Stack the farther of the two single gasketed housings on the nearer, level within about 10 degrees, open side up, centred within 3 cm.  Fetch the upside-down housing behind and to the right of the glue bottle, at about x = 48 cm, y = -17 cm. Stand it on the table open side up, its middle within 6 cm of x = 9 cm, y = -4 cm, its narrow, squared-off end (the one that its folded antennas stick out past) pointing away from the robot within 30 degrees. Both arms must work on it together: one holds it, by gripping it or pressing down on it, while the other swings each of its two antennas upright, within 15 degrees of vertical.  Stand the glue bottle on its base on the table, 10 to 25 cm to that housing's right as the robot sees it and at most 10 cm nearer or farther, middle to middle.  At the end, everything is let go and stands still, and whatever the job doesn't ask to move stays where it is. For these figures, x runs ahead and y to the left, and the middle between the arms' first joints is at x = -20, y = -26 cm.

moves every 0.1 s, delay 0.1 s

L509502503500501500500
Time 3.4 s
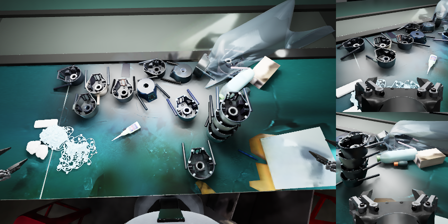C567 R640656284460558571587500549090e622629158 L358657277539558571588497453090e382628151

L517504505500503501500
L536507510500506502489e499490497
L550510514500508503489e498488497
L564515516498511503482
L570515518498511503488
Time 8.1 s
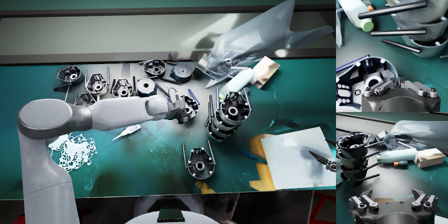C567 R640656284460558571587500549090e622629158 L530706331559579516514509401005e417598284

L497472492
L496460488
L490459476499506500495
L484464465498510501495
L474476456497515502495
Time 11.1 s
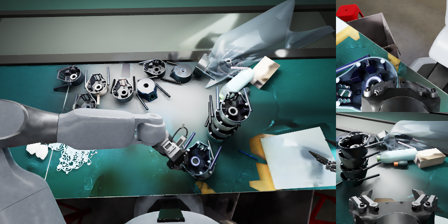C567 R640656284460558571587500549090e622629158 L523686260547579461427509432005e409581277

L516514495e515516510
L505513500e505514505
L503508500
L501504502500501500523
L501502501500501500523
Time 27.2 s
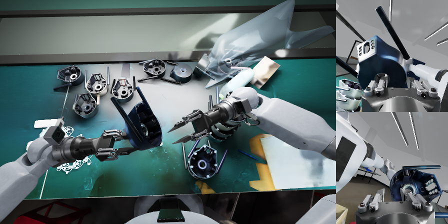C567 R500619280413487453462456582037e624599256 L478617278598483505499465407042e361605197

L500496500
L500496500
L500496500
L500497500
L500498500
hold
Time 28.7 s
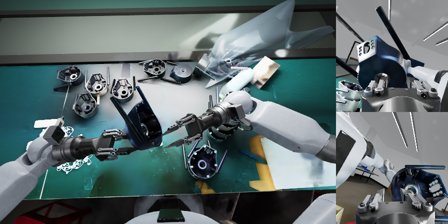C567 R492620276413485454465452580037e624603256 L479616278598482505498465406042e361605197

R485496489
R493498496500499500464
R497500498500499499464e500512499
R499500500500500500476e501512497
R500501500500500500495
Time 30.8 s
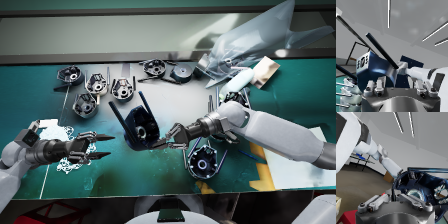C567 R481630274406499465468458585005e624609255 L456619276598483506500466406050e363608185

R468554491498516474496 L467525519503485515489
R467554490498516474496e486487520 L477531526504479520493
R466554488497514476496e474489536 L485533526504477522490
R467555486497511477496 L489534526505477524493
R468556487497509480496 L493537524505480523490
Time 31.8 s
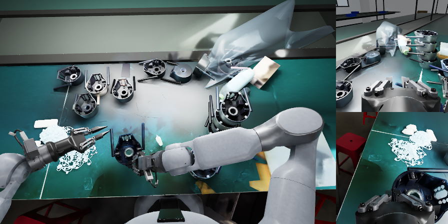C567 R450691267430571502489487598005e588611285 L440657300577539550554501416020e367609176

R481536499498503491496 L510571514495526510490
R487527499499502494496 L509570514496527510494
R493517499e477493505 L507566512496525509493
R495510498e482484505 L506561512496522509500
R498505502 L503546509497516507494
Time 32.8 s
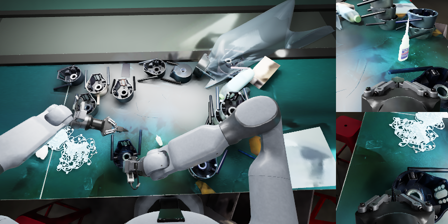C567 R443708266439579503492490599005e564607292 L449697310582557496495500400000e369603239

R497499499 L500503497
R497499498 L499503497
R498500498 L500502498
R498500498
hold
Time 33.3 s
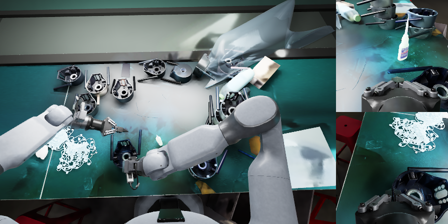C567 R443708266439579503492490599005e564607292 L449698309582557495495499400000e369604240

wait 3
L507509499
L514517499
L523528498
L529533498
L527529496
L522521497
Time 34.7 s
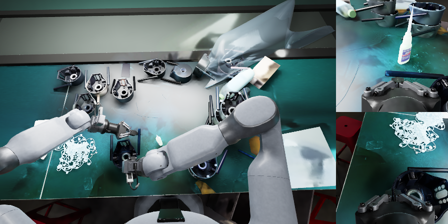C567 R442708265439579503492490599005e564607292 L464705307581558495495498400000e373603246

L510456476
L511464468
L512470463
L512480465
L511486469
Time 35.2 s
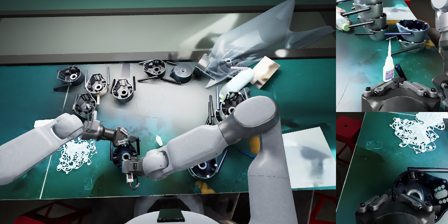C567 R442708265439579503492490599005e564607292 L468688293581558495495499400000e366598230

L507493481
L504495492
L487501501
L472505504
L450512510
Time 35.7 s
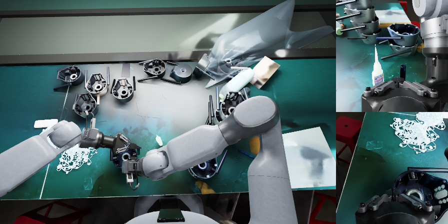C567 R442708265439579503492490599005e564608292 L467686286582557494494499400000e364599222

L436516511
L428519513
L428519513
L433522514
L438527513
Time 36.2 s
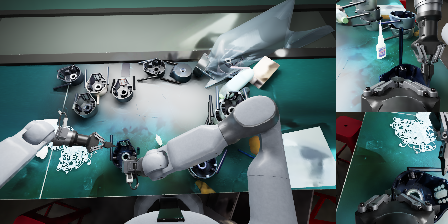C567 R442708265439579503492490599005e564608292 L436693289582557494493499400000e363601219

L455538512
L468548512
L492538509
L507525507e506512516
L519510506e503508507
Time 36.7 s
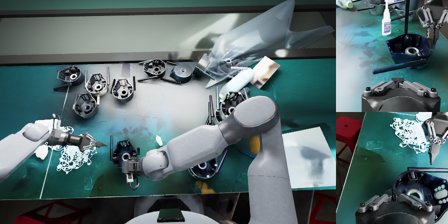C567 R442708265439579503492490599005e564608292 L422711294582558495495499400000e366604231

L521503505
L515485504
L508471503
L506459499
L508454493
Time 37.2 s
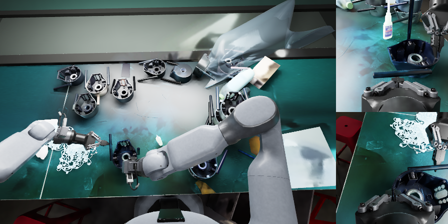C567 R442708265439579503492490599005e564608292 L427707295581558495495498400000e365604229

L511456483502501498500
L514461476502501498500
L514471473
L513479475
L508488485
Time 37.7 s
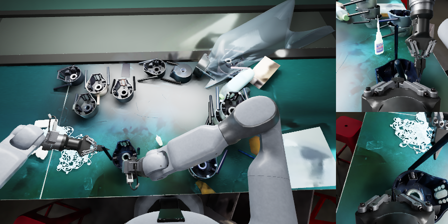C567 R442708265439579503492490599005e564608292 L432690284581558495495498400000e361602210

L505493494
L502497500
L500498501
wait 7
R500499501500500500518 L498499503501499500500
R500499501500500500518 L496497506
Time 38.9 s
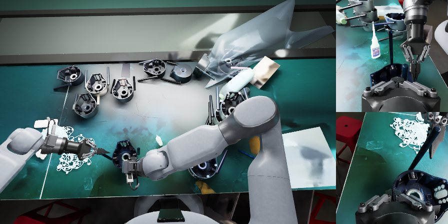C567 R442708265439579503492490599006e564607292 L433688281582557495494499400000e361603204

R501499501500500500515 L491495513500496500500
L488493519500495500500
R503495500e501490500 L484491523500495500516
R504490499e503487500 L482490526500494500516
R509479497 L480490527500494501539
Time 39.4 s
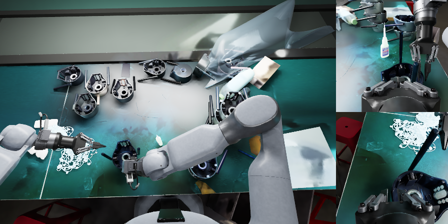C567 R443706265439579503492490599022e565605292 L428684289582557501502500400007e361603206

R514470495 L481490525500495501529
R517462493500500501519 L487492519500497500521
R519460491500500501519 L491496512500498500507
R515469492500500500517e513465492 L495499506
R510478493501499500508e504466493 L498500502
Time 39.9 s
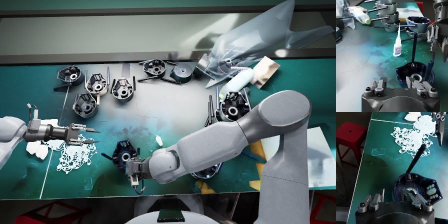C567 R450689262438579502493491599041e573594290 L420680298582557507508500400044e361602209

R507490497
R504498498
R502501500
hold
hold
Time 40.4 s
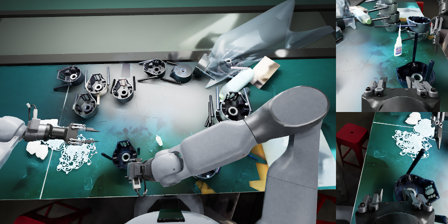C567 R452686261438579503492490599045e574587289 L420680298582557507508500400044e361602209

hold
hold
hold
hold
hold
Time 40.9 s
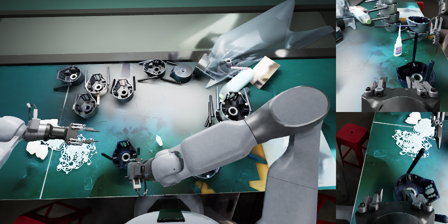C567 R452686261439579503492490599045e574587288 L420680298582557506508500400044e361602209

hold
hold
hold
hold
hold
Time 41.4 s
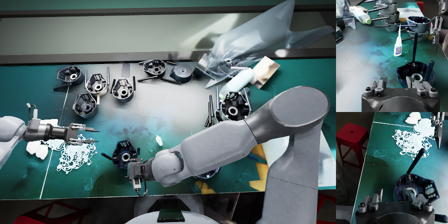C567 R452686261439579503492490599045e574587288 L420680298582557506508500400044e361602209

done
